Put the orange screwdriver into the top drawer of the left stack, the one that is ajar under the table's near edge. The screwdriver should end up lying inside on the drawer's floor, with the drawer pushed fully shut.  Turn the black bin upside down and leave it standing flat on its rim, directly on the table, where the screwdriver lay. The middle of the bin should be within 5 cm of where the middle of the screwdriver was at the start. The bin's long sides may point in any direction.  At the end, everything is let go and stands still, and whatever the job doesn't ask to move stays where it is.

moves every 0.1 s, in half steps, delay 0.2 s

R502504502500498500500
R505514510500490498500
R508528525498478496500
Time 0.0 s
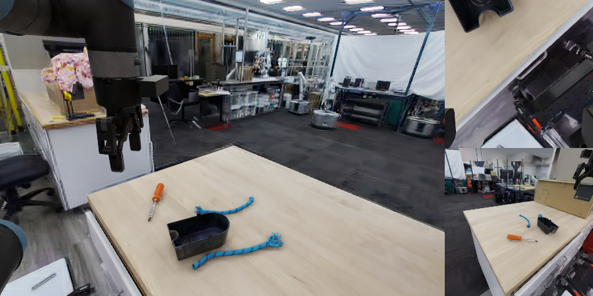C523 R455552349499600501500501400085

R510550543497464494500
R510572563495448490500
R507594581493432487500
R499614600493418485500
R486632615492406481500
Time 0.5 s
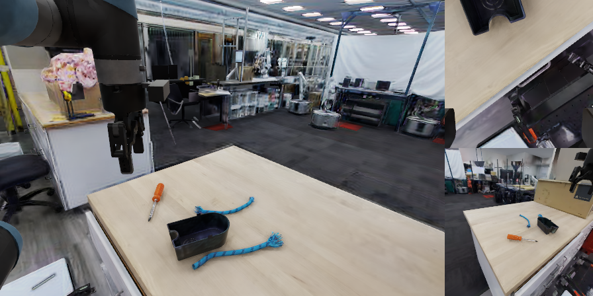C523 R457556353502600501514501401085

R469648628490396479500
R446660636490388477500
R421668640488380475500
R396674635488376473500
R370674627489372471500
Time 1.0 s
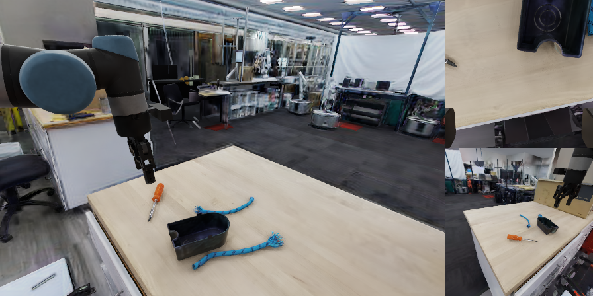C523 R455575371512599500558493419085

R348672611487370471500
R329666591487372469500
R317658570487374469500
R311646545489376467500
R311634523491382467500
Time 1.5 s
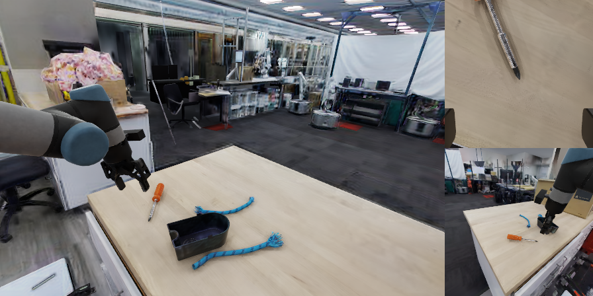C523 R434602392527596509595476479085

R315618502491388469500
R327604483493398469500
R342588470493408471500
R363572460494418473500
R385558458494430477500
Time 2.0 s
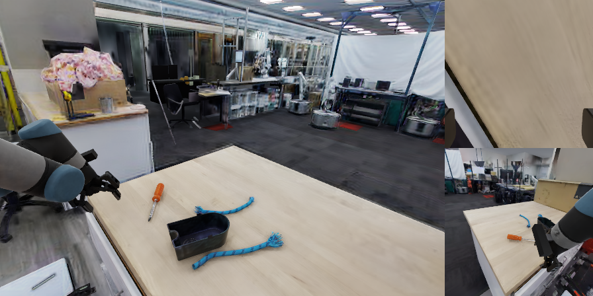C523 R407620395533591523585460535085

R409544460496444482500
R435532466497460488500
R458522474497476492500
R478516482498486496500
R489510487498492498500
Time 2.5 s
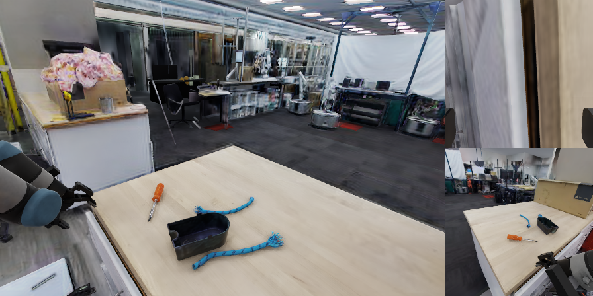C523 R393626391534589532567454558085

R495508490
R497508492
R497506492
R499506494
R498504496
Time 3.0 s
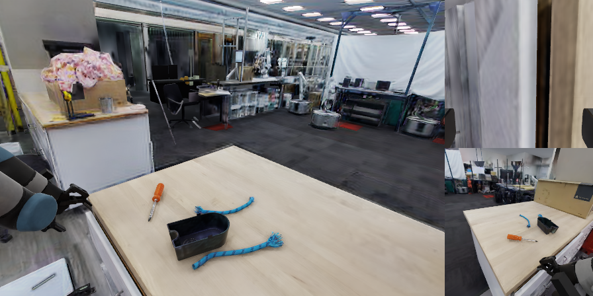C523 R391627389534588533564453561085

R498502498
R500502498
hold
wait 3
R505508507505502494460
R509520509507502491460
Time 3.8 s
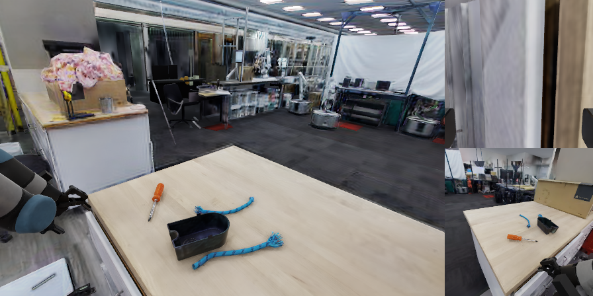C523 R391628388533588533564453561085

R511526511509502489460
R513532513511500487490
R513532513513500487460
R511532511513500487470
R511530509511500489483
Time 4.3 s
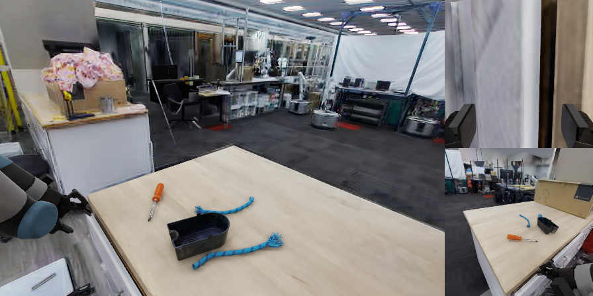C523 R392631390538585536562448559045

R509528509509500489483
R509524509509500491492
R507522507507500491500
R507520507507500493500
R507518507507500493500
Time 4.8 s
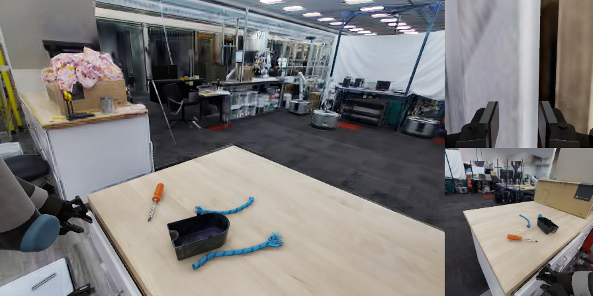C523 R394636392542581541559441556028

R506518505507500493500
R506514505505500494500
R504514504505500494500
R504512504
R504510504
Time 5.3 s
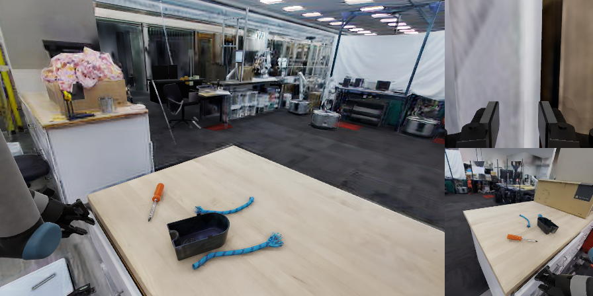C523 R395638392545578543557438554028

R504510504
R504508504
R504508504
R504506504
R503506506
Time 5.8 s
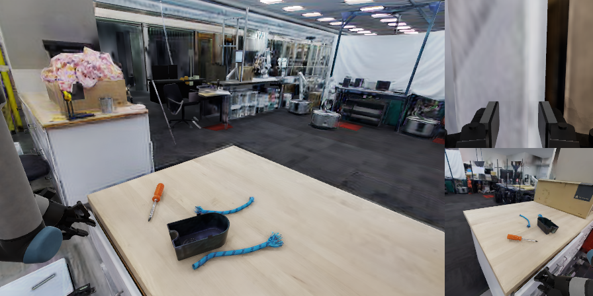C523 R395640393546578544556437554028

R503506506
R503506506
R505506507
R503506506
R503506506502500498500
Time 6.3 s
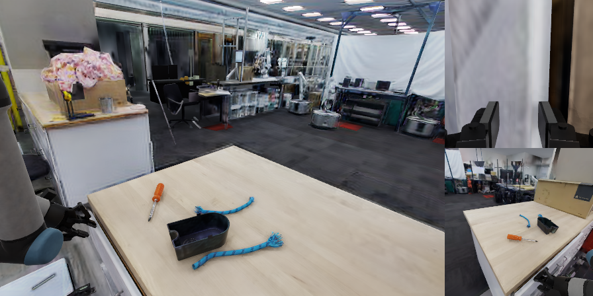C523 R395641393546577544556437554028

R503506506
R503504506
R503504506
R502504504
R502504504
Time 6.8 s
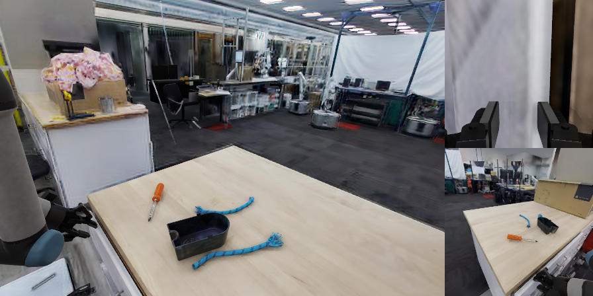C523 R396642393546577544555436553028

R500504504
R500504504
R500504502
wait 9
R491504493
R481504486
R478506482
R472506475
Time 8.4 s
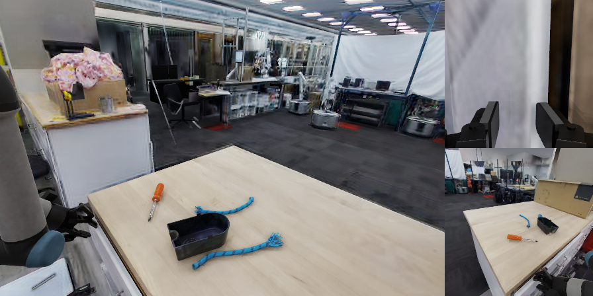C523 R396642393547576545555435553028

R468506473
R466506471
R472506475
R474506476
R474506478
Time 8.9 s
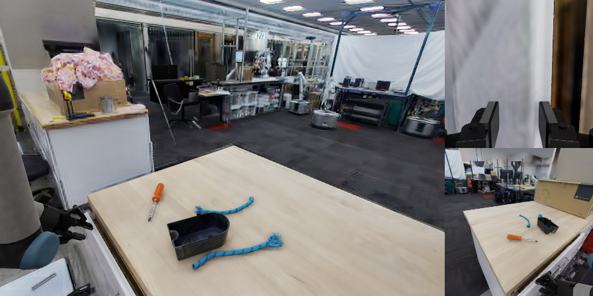C523 R392642390547576545555435552028

R474506478
R476506478
R478506480
R480506482
R480506482
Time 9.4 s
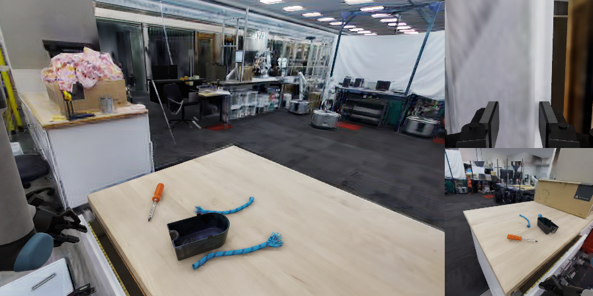C523 R389642387547576545555435552028

R481506484
R481506484
R483506484
R483506486
R485506487
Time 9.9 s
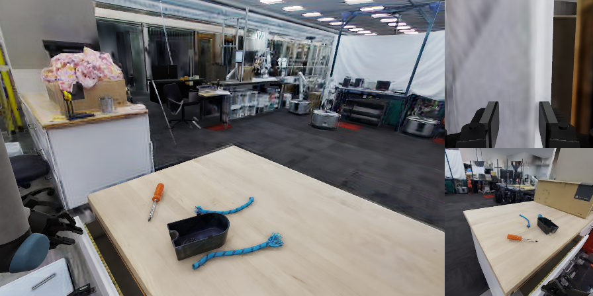C523 R387642385547576545555435552028

R485506489
R487506489
R489496491
R491486493
R492486495
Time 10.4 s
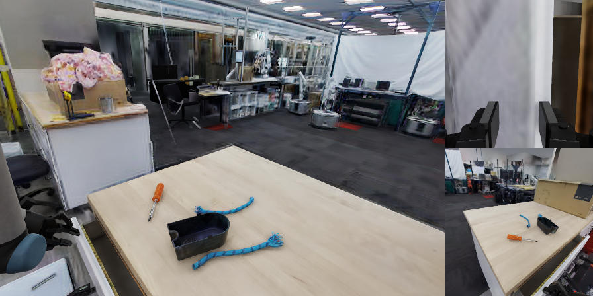C523 R386642384547576545555435552028

R494488495
R496492498
R498494500
R498496500
hold
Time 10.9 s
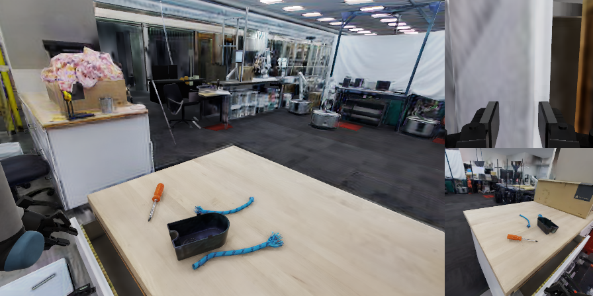C523 R385640383547577544555436553028

hold
hold
hold
hold
hold
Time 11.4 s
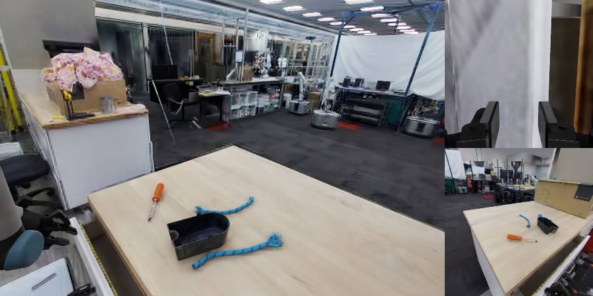C523 R385640383546577544555436553028

R500488500
R500476500502498502500
R500466500
R500470500
R502466500502496504500
R502464500503494508500
R502458500503492510500
R502466500503492508500
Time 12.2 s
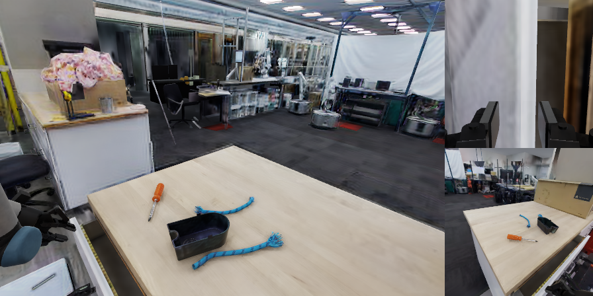C523 R385635383544577546556436553028

R500464500503492510500
R500462500505490510500
R500458500505490512500
R502466500505492510500
R502464500505492510500
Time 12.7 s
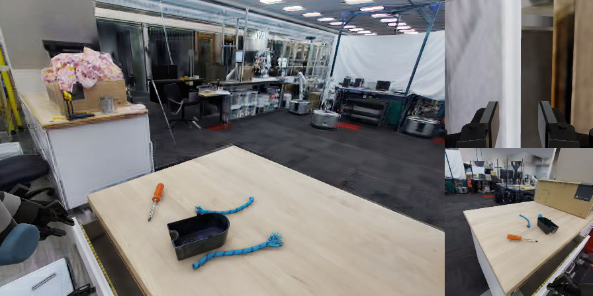C523 R384629383538578550557438555028

R502462500505490510500
R502458500505490512500
R500466500503492510500
R500464500503492510500
R500464500503490512500
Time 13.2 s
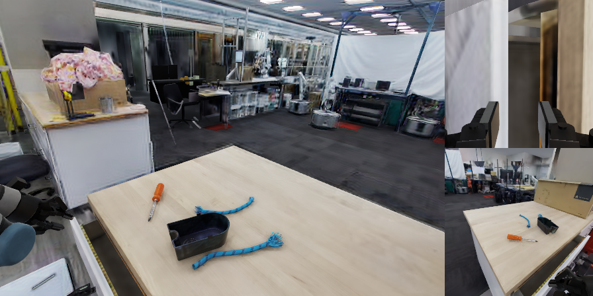C523 R384624384531579553557440556028

R500460500505490512500
R502468500503492510500
R502464500505490510500
R502462498505490510500
R500458498505490512500
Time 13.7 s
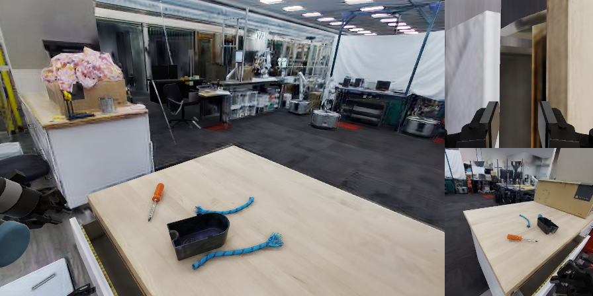C523 R384618384523579556558442557028

R500466498503492510500
R500464500503492510500
R500464500505490510500
R502458502505490512500
R502464502505492510500
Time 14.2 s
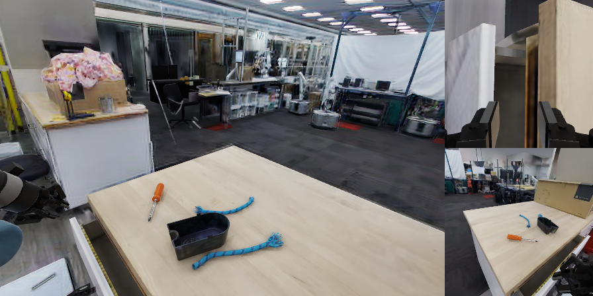C523 R384613383516579559559445559028

R502462502505492510500
R502458502505490510500
R502454504505490512500
R502462504505492510500
R502460504505492510500
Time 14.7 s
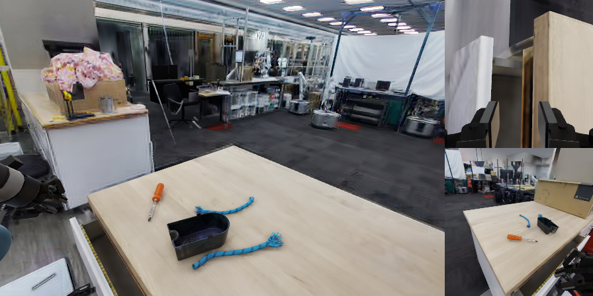C523 R384608383509579561559447560028

R502458504505490510500
R502452504507490513500
R502460504505492510500
R504470502504458476500
R504480502505424444500
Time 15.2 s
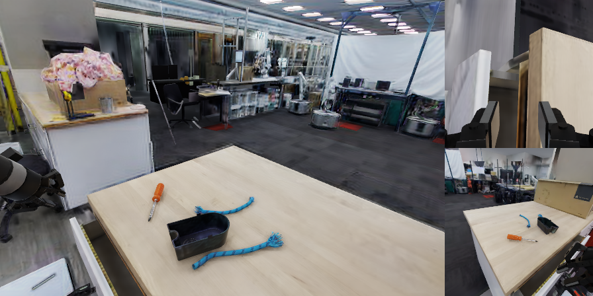C523 R383601383500577563559449562028

R504488502504392414500
R504492502505370394500
R504494502506360382500
R504494504507354376500
R504494504507348372500
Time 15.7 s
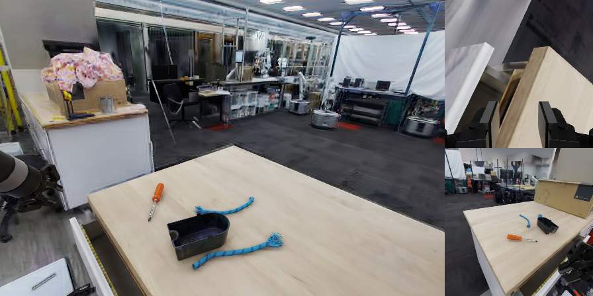C523 R383600383497577564507436577028

R504494502506342366500
R504496502506338362500
R504496502507332358500
R504496502507328354500
R504496502505322350500
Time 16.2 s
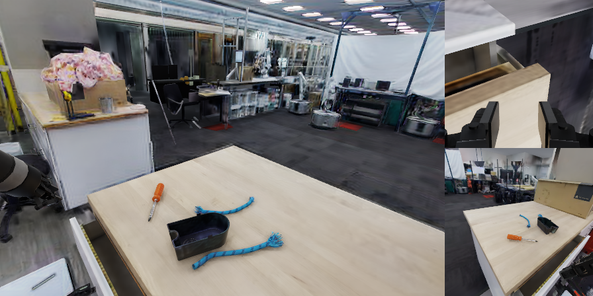C523 R383599383497577564434450556028

R504496502505354376500
R504496502505384402500
R504496502502414428500
R502496502502444452500
R502496502502470474500
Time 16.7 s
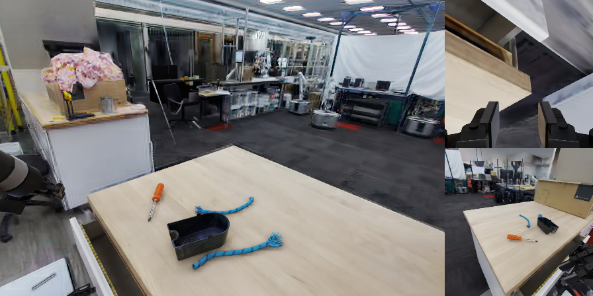C523 R383599383497577564400503492028

R504496502501486486500
R504496502501494494500
R504496502
R502496502
R502498502
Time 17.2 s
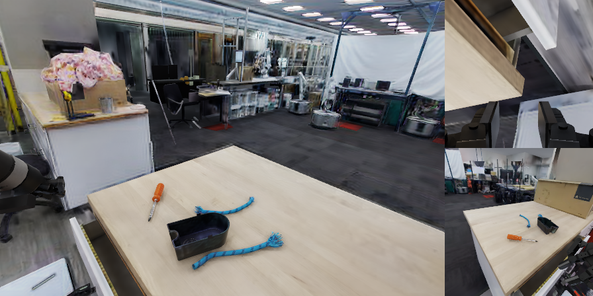C523 R383599383497577564403514479028

hold
hold
R511502507
R542510524498504504500
R592522544493508505500
R649536563493512509500
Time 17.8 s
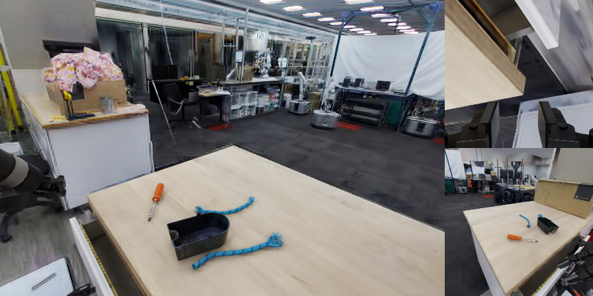C523 R384599384497577564403514479028

R708552573493516513500
R755568567496520518500
R711558547499516516500
R726566528503518516500
R724568508505518514500
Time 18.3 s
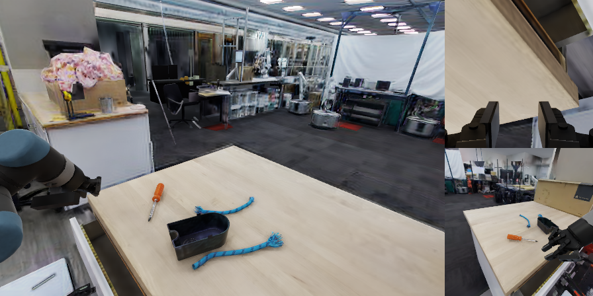C523 R411606394497579561401508486028

R715568495507518515500
R680558488507516511500
R626542487505512509500
R575526489504508504500
R539512493
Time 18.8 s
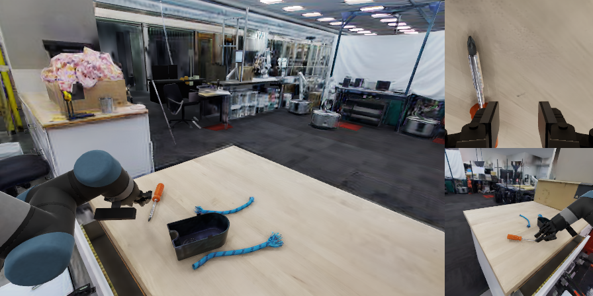C523 R441615395497577563400501494028

R518506496
R508502499
hold
hold
hold
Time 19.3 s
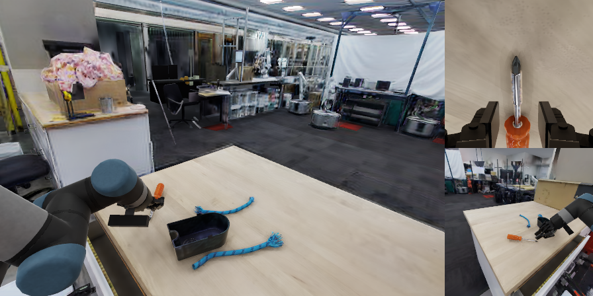C523 R446617394498577564400500496028

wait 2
R499510506
R499520510
R501530514
R499538514
R499544512
R497540510
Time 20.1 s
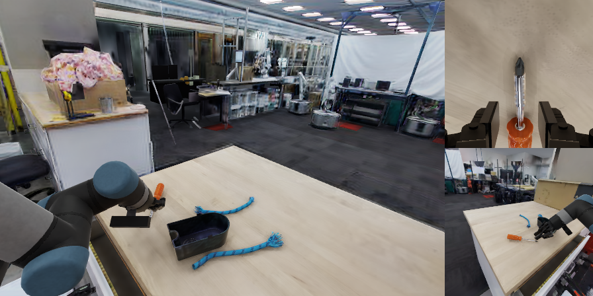C523 R447619395498577564400500496028

R495532506
R494526503
R494518501
R494514499
R494510499500498502472
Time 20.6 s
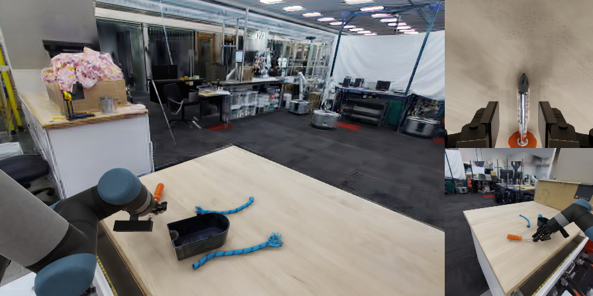C523 R447623397498576564400501496028

R494508497500498502472
R494506497500500502472
R494506497
R494504497500500502484
R496504498500500500492
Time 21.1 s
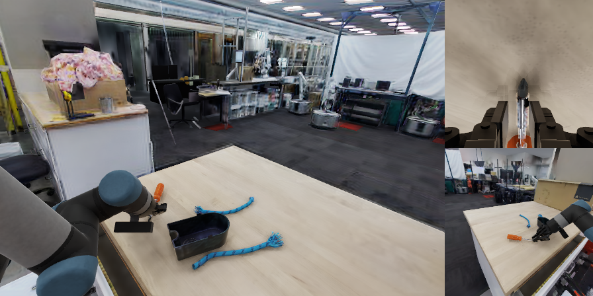C523 R447624397498576565400500496012

R498502500500500500492
R498502500498500500492
hold
hold
hold
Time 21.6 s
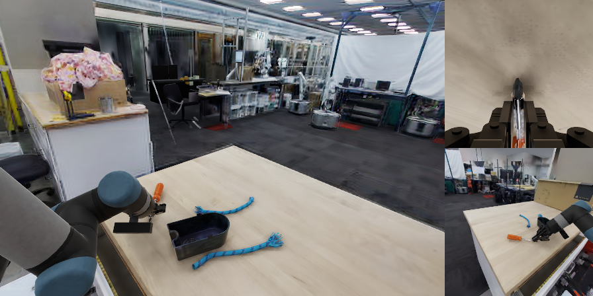C523 R446624397498576564400500496008

hold
R498490498
R498478498
R500466498
R502468500
R504462502492504501492
R504458502488508505492
R504452502481512506492
R504448500473518510492
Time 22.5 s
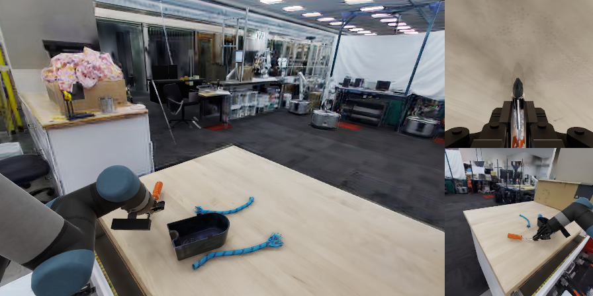C523 R446621396497577563400499496008

R504446500467520511492
R504452500469520509492
R504450500467522511492
R504448500465522513492
R504454500469520511492
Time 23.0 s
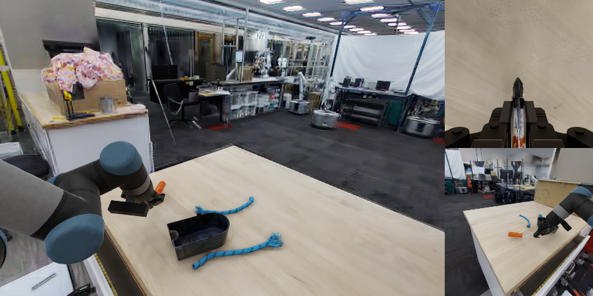C523 R446615396497586551401492507008

R504452500465522511492
R504450500463522511492
R504454500469520509492
R504450500467522511492
R502450500465522513492
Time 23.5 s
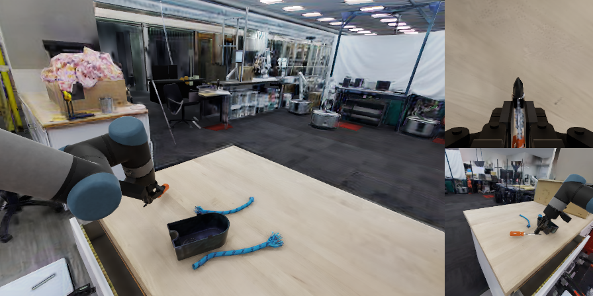C523 R446609395495594534403488520008

R502454500469520511492
R502452500465522513492
R502450500463522513492
R502456500467520511492
R502454500465522511492
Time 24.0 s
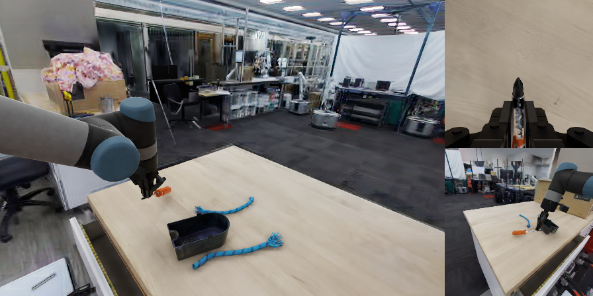C523 R446604395492598520406486532008

R502452500465522513492
R502456502469520511492
R502454502467520511492
R500452502465522513492
R500456502469520511492
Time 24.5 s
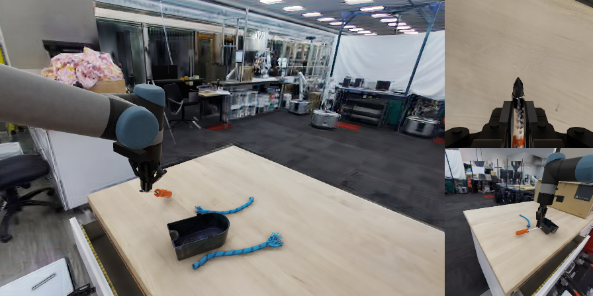C523 R446597394485599501412486546008

R500454500465522511492
R500450500463522513492
R502456500467520511492
R502452500465520513492
R502450500465522513492
